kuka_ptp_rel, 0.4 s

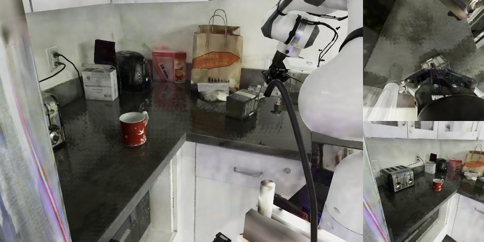R joints -58 47 8 -78 14 132 -38, 514 -577 130, 29 6 -95, 40 90 18, 0. Camera -71 489 539, 65 -63 -42, -70 -71 0

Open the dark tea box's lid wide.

PTP_REL {A1 -0.04, A2 0.28, A3 -0.04, A4 0.40, A5 0.00, A6 -0.25, A7 -0.02}
GRIP(0.0)
